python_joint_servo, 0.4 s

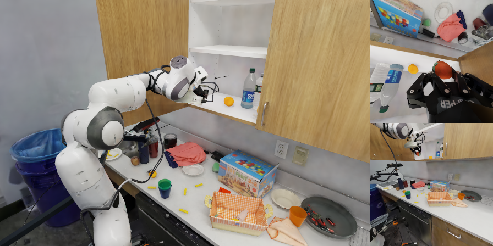R joints -9 -14 33 -108 22 144 -21, 584 334 580, 61 43 -67, -59 81 -2, 50. Camera -51 -567 938, 47 78 -42, 86 -52 0
arm.servo_j([-0.149, -0.239, 0.582, -1.888, 0.388, 2.508, -0.373])
arm.gripper.move(0.050)

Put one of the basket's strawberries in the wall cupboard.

arm.servo_j([-0.148, 0.111, 0.654, -1.567, 0.089, 2.526, -0.208])
arm.gripper.move(0.010)
